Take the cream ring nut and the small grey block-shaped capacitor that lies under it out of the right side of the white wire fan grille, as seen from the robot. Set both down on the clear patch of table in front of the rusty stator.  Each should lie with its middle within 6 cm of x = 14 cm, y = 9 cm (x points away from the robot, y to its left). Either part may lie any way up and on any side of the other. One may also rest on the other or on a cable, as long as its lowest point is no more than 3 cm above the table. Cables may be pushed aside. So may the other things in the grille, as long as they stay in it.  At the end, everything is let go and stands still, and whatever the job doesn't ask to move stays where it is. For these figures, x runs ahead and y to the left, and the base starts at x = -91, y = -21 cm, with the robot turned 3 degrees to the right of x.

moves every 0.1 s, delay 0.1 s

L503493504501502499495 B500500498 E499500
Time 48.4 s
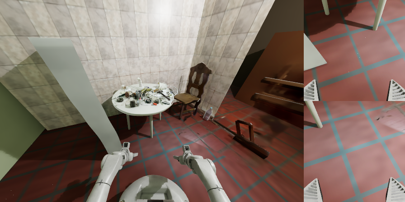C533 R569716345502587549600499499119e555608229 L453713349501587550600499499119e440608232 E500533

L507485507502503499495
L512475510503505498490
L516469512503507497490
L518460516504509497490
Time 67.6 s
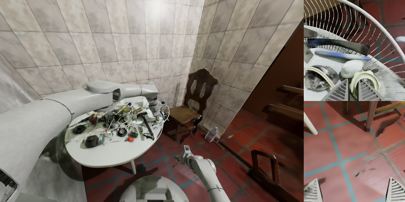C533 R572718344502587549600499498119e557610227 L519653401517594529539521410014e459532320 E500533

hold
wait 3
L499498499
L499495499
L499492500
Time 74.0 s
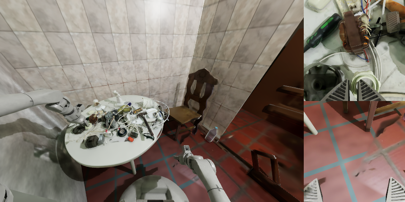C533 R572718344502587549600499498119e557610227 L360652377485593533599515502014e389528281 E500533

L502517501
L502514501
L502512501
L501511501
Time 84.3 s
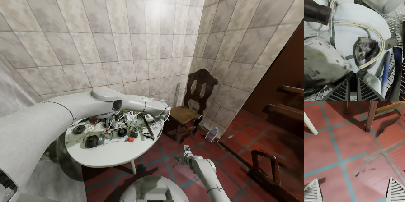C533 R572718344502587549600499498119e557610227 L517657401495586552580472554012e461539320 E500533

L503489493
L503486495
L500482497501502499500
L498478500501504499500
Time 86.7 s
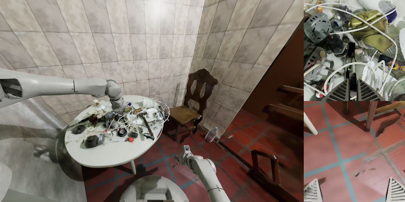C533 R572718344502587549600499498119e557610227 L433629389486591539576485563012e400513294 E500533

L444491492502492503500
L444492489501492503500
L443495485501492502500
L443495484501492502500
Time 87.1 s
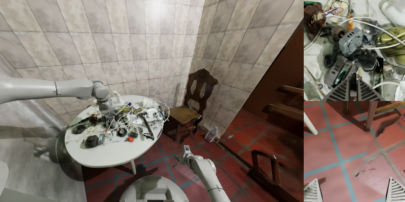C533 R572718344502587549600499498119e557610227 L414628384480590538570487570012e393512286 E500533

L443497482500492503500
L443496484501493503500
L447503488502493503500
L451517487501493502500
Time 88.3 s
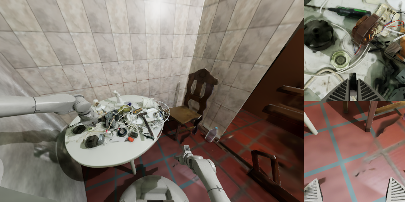C533 R569716345502587549600499498119e554608229 L379642375471589534560490579012e385515280 E500533

L497498502
L497498502
L498499502
L498499501
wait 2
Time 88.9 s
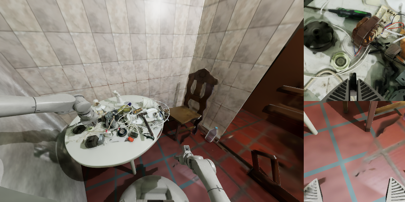C533 R569716345502587549600499498119e554608229 L378642375470589534560490579012e385515280 E500533

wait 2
L499508502
L498517503
L498524502
L497525502e512502522
L498520502e512500520
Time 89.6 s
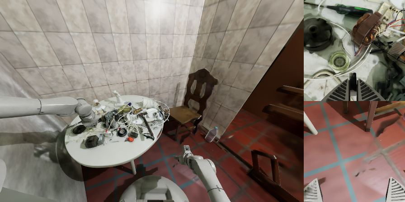C533 R569716345502587549600499498119e554608229 L377651376471589534560490580012e387516285 E500533

L499511506
L500509506
L499512501
L500507501500500501518
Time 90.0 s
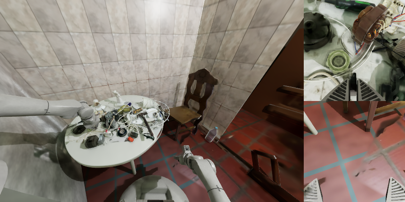C533 R569716345502587549600499498119e554608229 L376654378470589534560490579012e390517290 E500533

L501503500500499501518
L502501500500500500511
L502501499
L502501499
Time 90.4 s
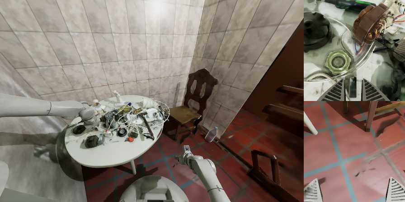C533 R569716345502587549600499498119e554608229 L376655378469589534560490580028e391517291 E500533

L502501499
L502501499
hold
hold
hold
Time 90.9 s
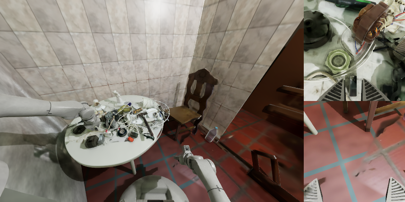C533 R569716345502587549600499498119e554608229 L376655378470589534560490580028e391517290 E500533

hold
L500496500
L501492499
L500489499
L500488499
L502484497
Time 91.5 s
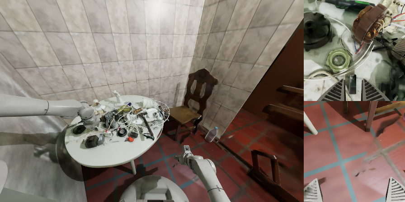C533 R572718344502587549600499498119e557610227 L380655375470589534560490579028e393518287 E500533

L504480496
L506472495e496484487
L507467494e495482483
L508460501
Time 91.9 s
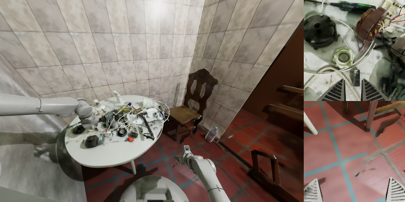C533 R569716345502587549600499498119e554608229 L378646373469589533560491579028e387513284 E500533

L507463499
L506473497
L505479499e499488491
L502488499e502490498
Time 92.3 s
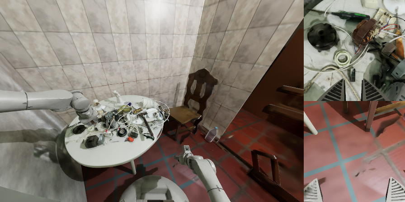C533 R569716345502587549600499498119e554608229 L381635370470589533560491579028e385508277 E500533

L500488506
L499496504
L499499501
hold
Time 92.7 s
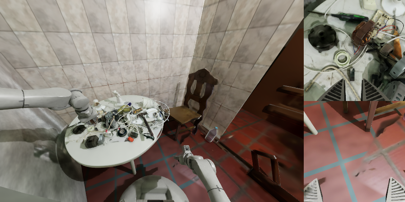C533 R569716345502587549600499498119e554608229 L382632371470589534560490579028e385507276 E500533

hold
hold
hold
hold
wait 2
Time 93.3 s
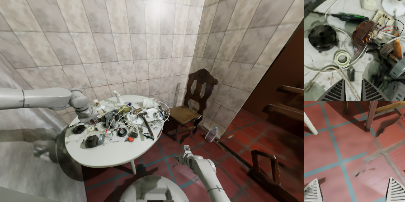C533 R569716345502587549600499498119e554608229 L381632371470589534560490579028e385506276 E500533

hold
hold
hold
hold
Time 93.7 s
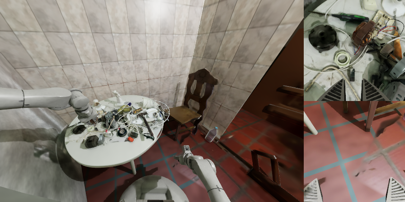C533 R569716345502587549600499498119e554608229 L381632371470589534560490579028e385506276 E500533

hold
hold
hold
hold
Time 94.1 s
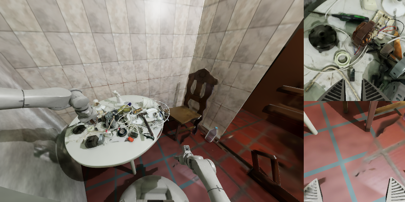C533 R569716345502587549600499498119e554608229 L381632371470589534560490579028e385506276 E500533

done
